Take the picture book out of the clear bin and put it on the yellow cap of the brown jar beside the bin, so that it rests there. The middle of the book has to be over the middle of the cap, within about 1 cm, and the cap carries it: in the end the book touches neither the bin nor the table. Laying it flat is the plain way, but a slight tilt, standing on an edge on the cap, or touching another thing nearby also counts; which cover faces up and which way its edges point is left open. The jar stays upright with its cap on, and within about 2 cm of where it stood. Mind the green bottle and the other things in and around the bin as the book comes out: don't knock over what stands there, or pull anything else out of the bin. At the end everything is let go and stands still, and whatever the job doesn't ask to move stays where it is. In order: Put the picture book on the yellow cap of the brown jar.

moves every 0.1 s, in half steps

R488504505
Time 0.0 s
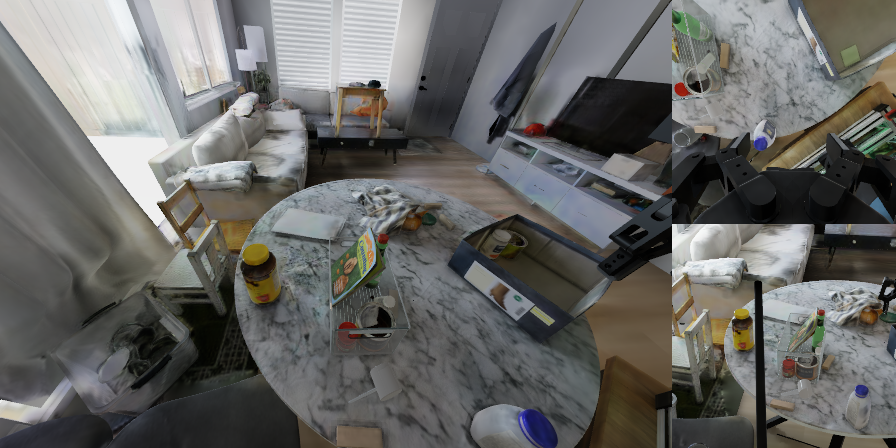C539 R600548289499600500600501496085

R476510513503500503500
R445522529507500504500
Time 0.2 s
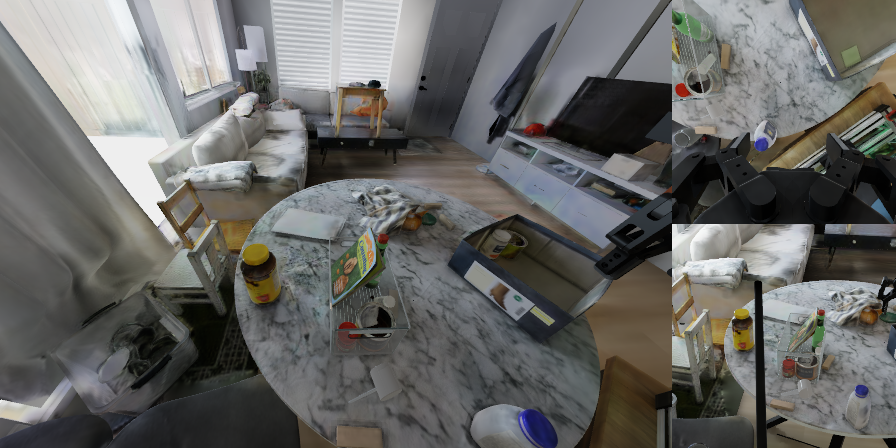C539 R599548290499600500600501496085

R416534545513500507500
R382550561516502510493
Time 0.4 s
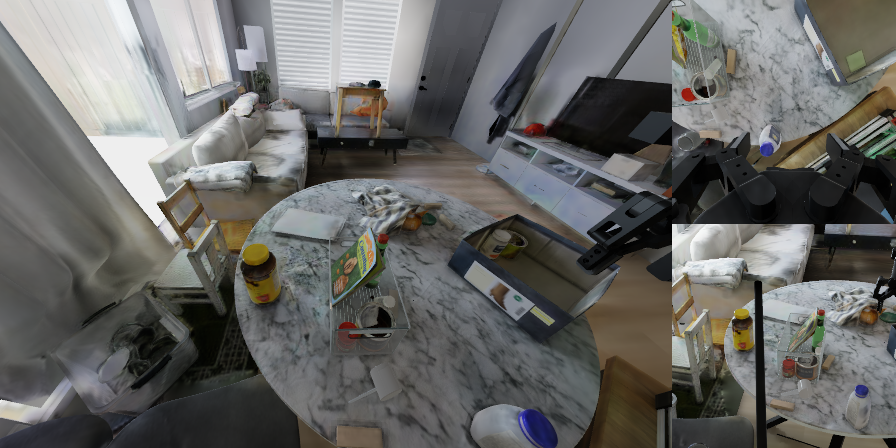C539 R595550293498600503600502496085

R356560573519502513493
R339568581521502514489
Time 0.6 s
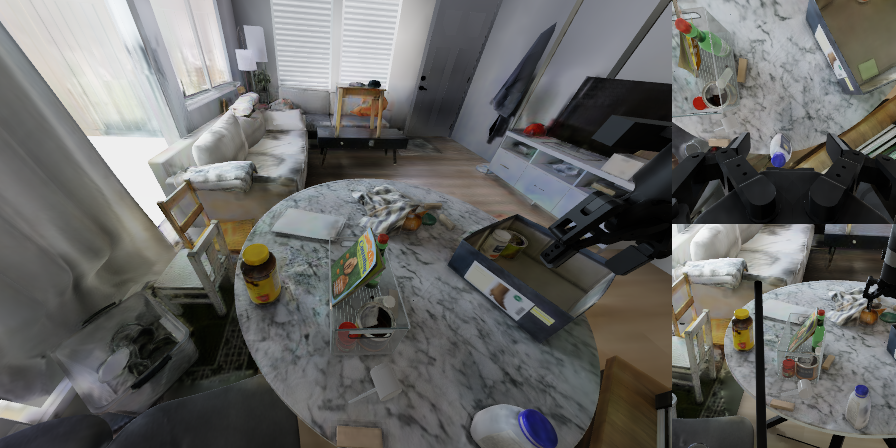C539 R587553297495600507600505496082

R328574585523502516490
R323576587523502516493
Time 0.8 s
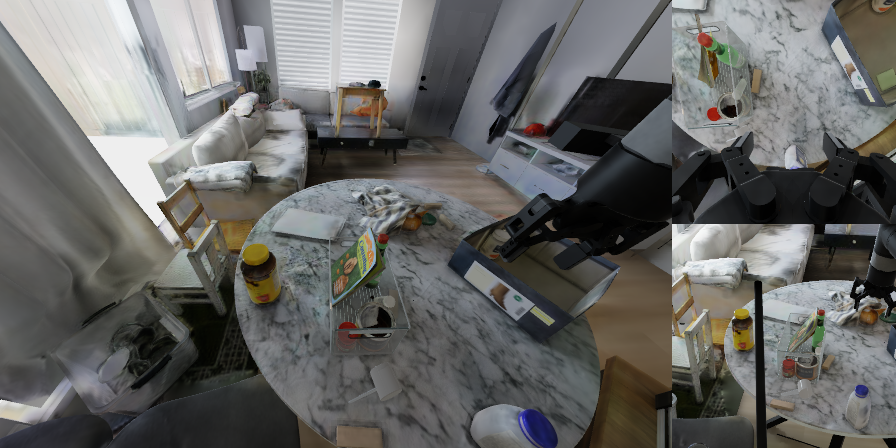C539 R577557303492599512600508496076

R321578587523502516493
R321578589523502514494
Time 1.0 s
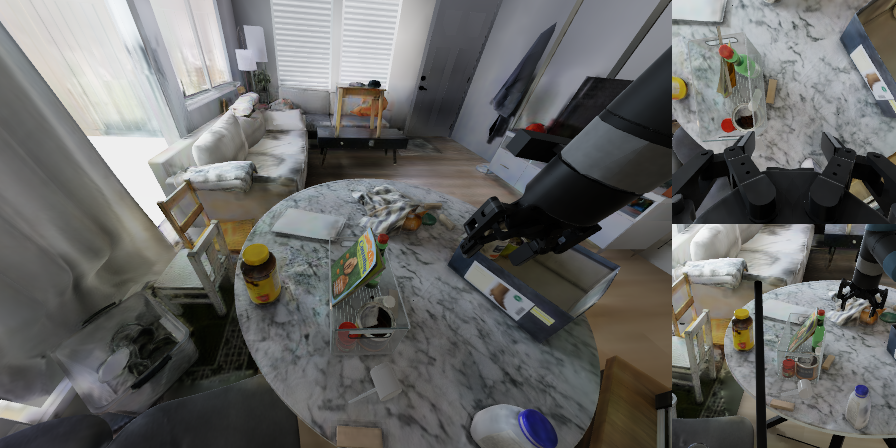C539 R567561308489598517599512496073

R320576591525502515493
R330572585523502514494
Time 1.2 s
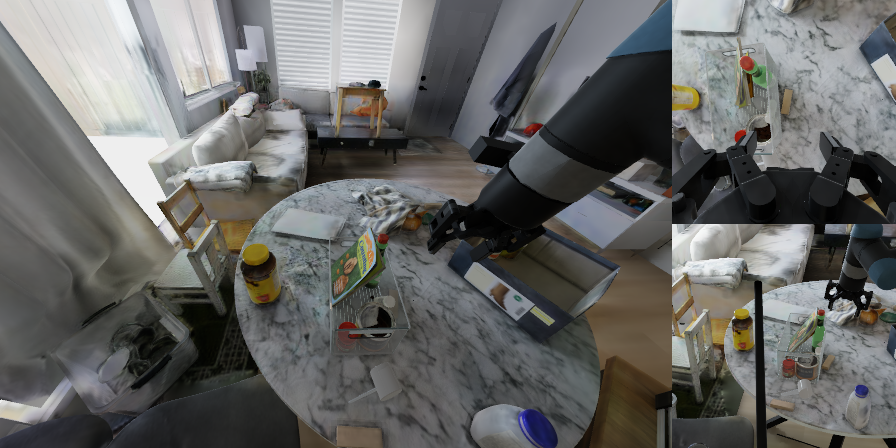C539 R556565314486597522599515496070

R340568579521502514494
R370554564518500511500
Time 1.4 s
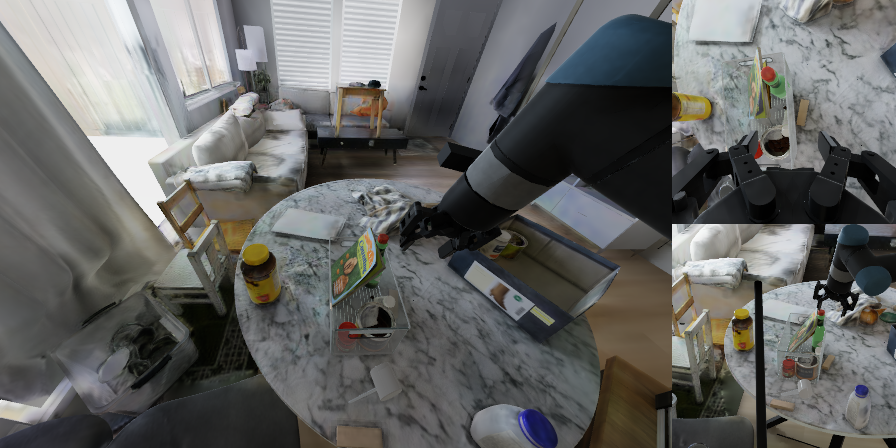C539 R546569319483595527598518496067

R399544551515500508500
R434530533509500504500
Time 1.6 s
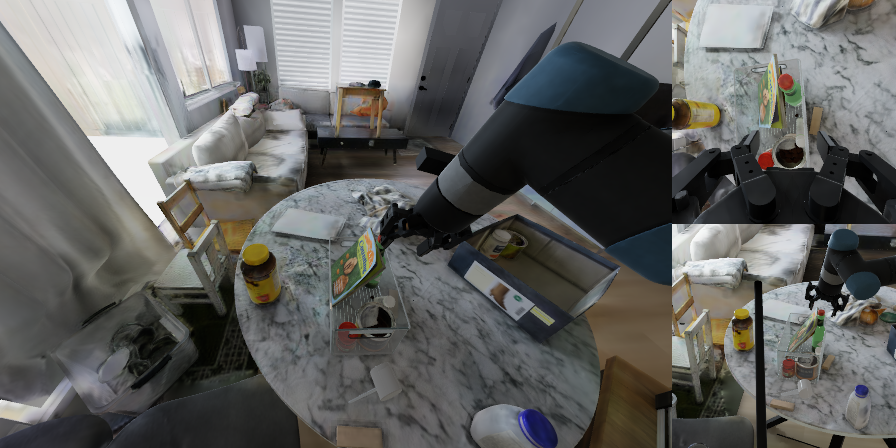C539 R540572322481594530598520497065

R460520519
R479512509
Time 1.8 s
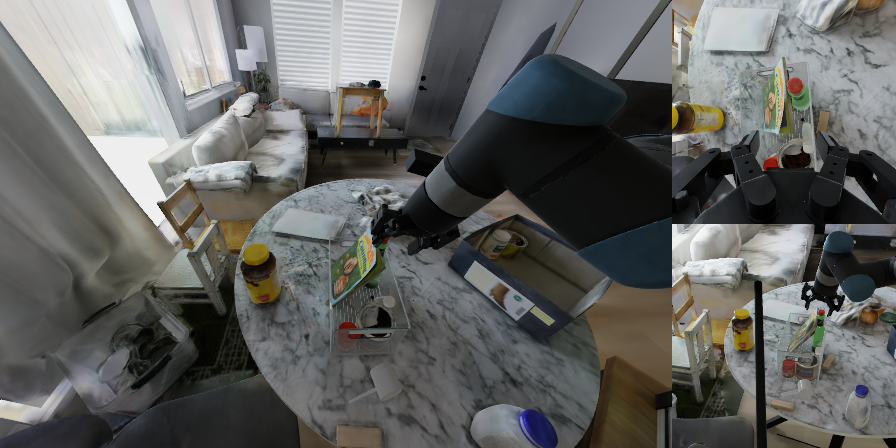C539 R537573324481593531598521497065

R489508503
R494506500
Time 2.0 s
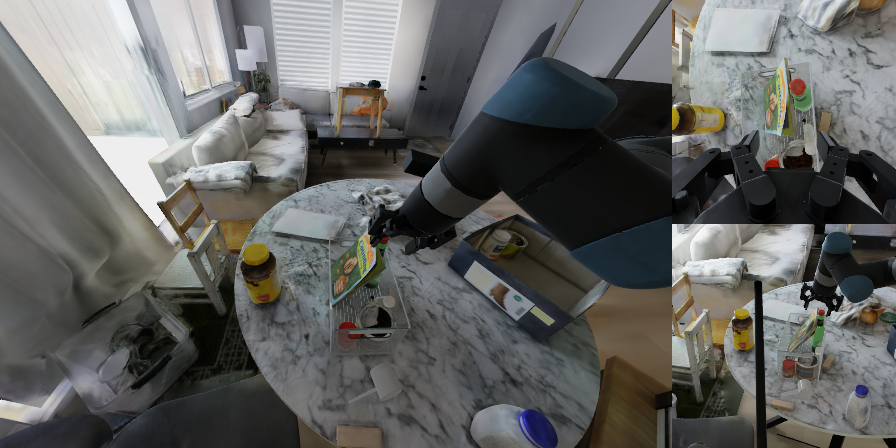C539 R536573324481593531598521497065

R498504500
hold
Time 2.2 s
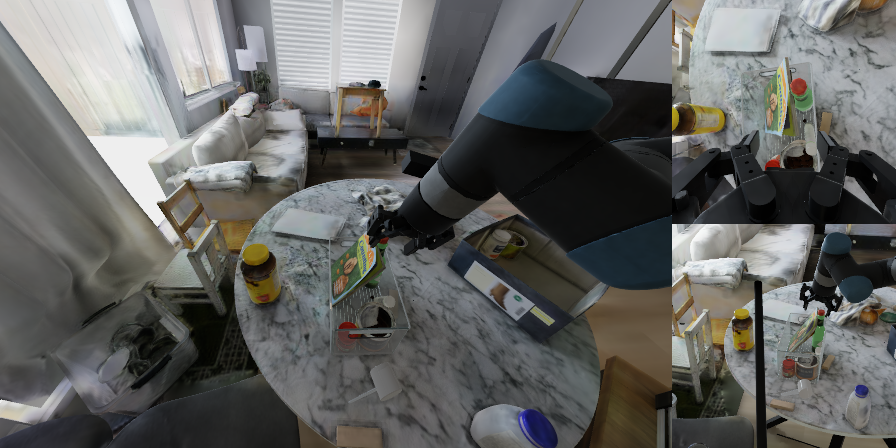C539 R536574324481593531598521497065

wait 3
R501508502498500508500
R500518508499502514500
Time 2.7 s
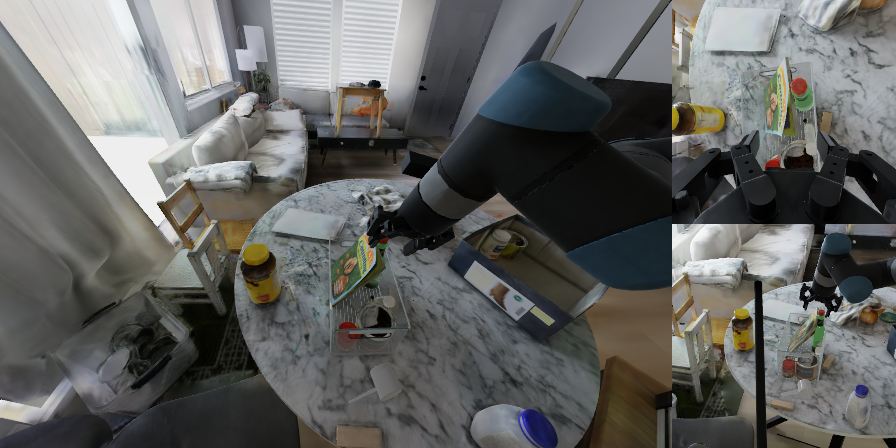C539 R535574324480593531598522497065

R497540522499504529494
R496558534498506541494
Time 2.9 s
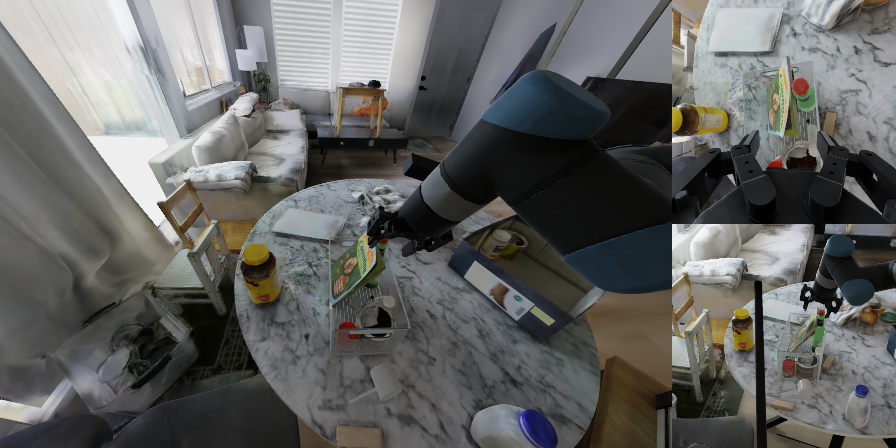C539 R535575325478592531597525497065

R492572539498506541491
R488578540497504536491
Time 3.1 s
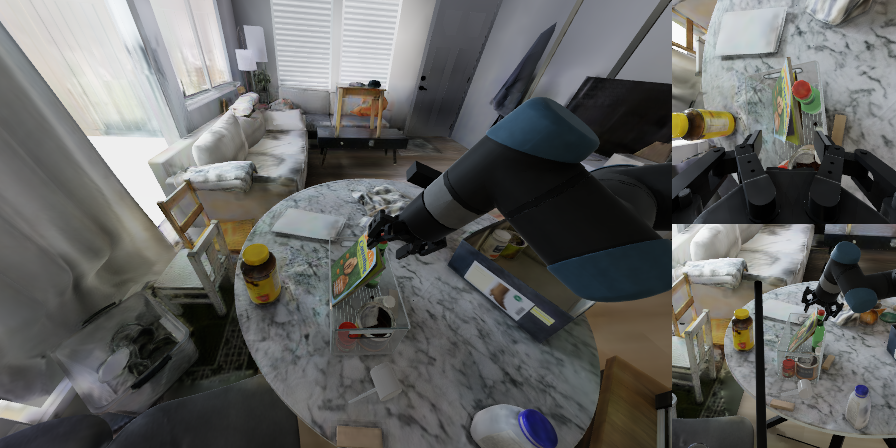C539 R534580327468589531594535495059

R482580537498504524494
R477580533498502516495
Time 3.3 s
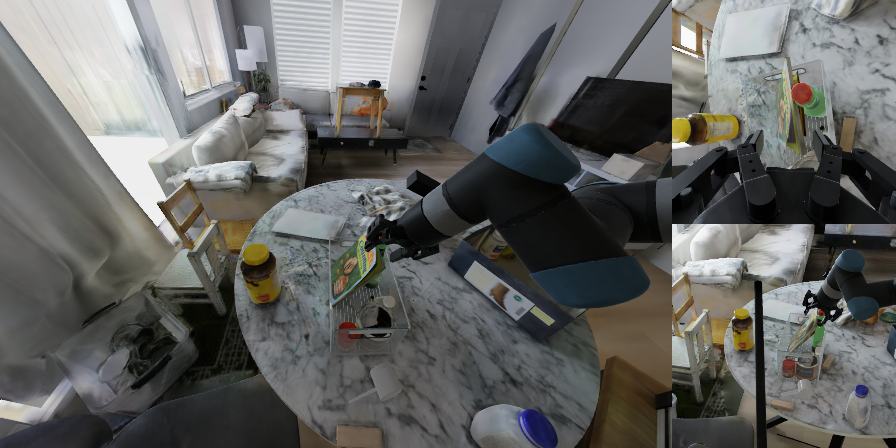C539 R533583329464588531592540495056

R477574527498502508500
R478566523
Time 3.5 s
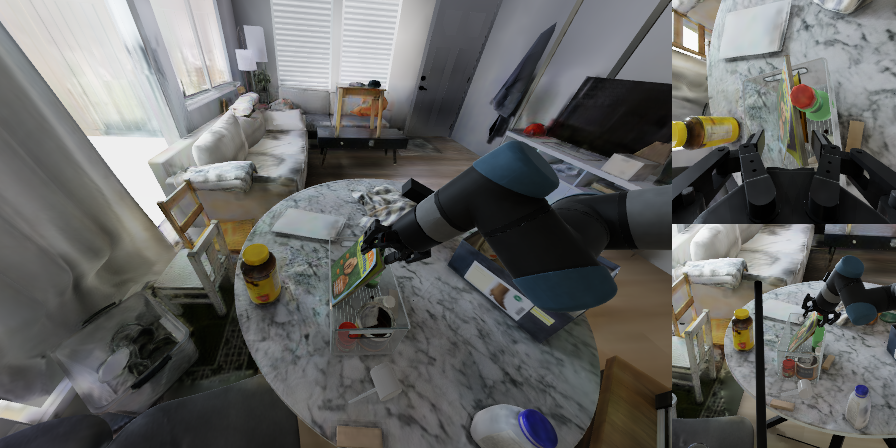C539 R532589331461587531590542494053

R485548517500500502485
R491532512500500500484
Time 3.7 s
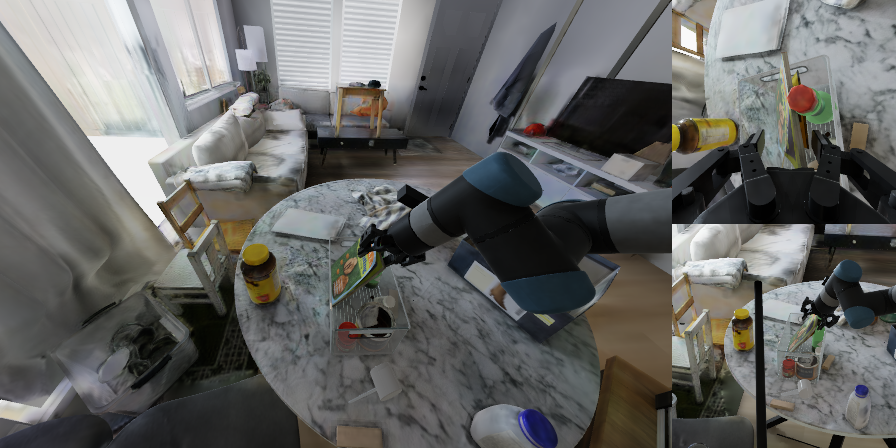C539 R531592333461587531590543494053

R497514505500500500460
R500502502500500500460
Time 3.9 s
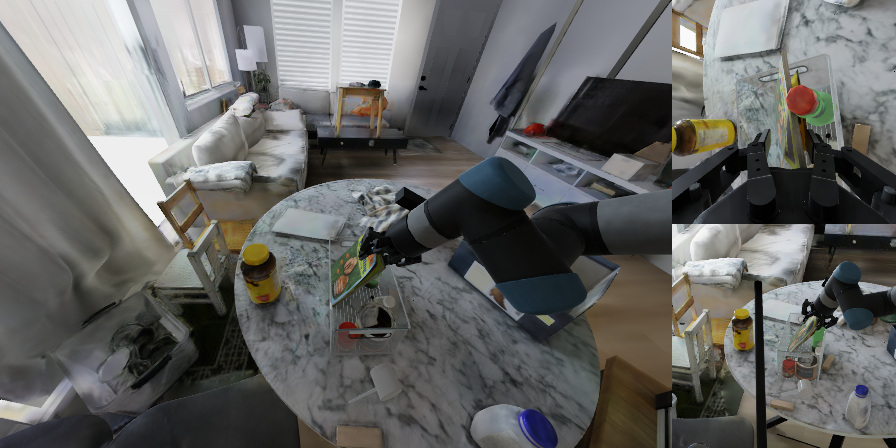C539 R530593333461587531590543494039

R500496500500500500460
R500496500500500500463
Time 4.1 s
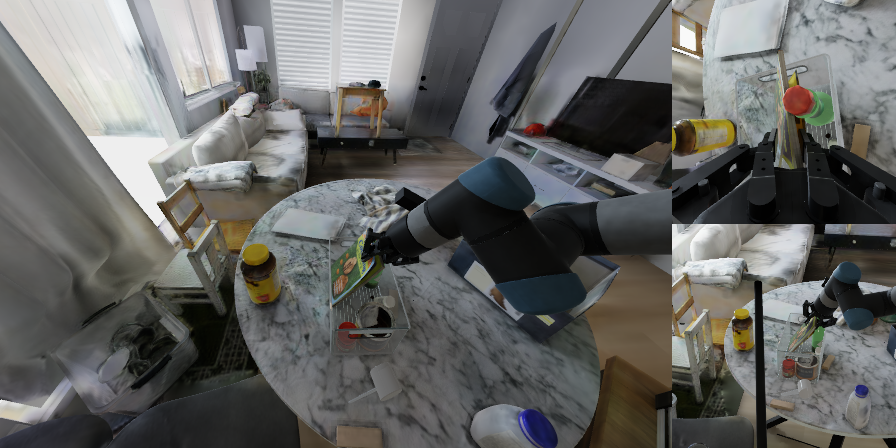C539 R530593333461587531590543494022

R500496500500500500476
R502498499500500500479
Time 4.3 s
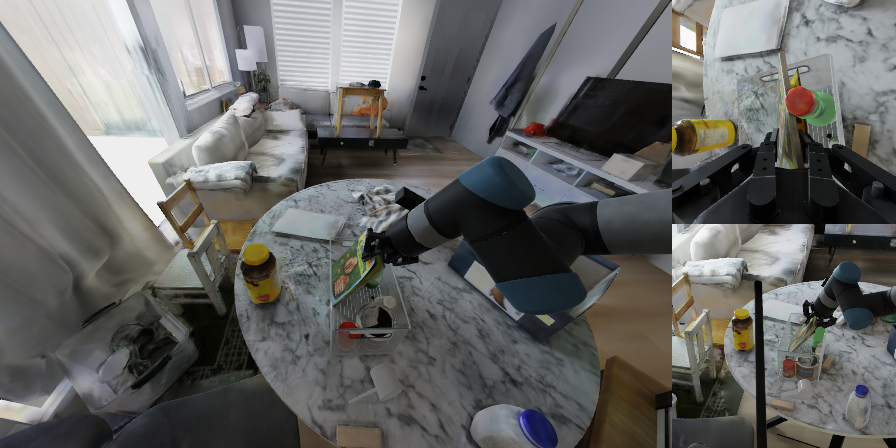C539 R530593333461587531590543494021

R502498499500500500479
R502498500500500500479
R494488500501500496490
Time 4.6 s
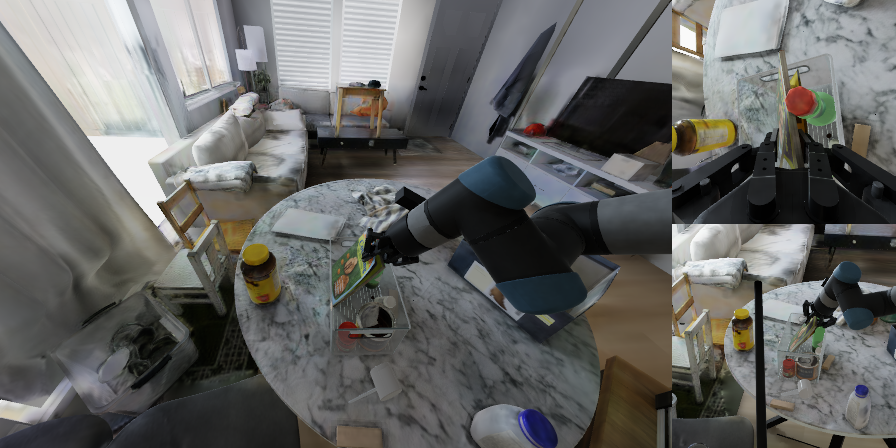C539 R530593333461587531590543494021

R487480501501500490490
R481460501501500486490
